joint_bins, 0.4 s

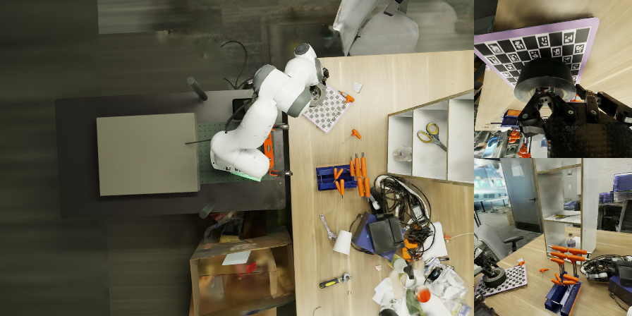R joints 58 41 -10 -122 -54 149 148, 398 334 44, 36 -35 -86, 73 68 3, 54. Camera 44 -2 1996, -4 -1 -100, 100 -1 -4

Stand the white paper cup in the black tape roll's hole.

128 128 128 128 129 128 127 170
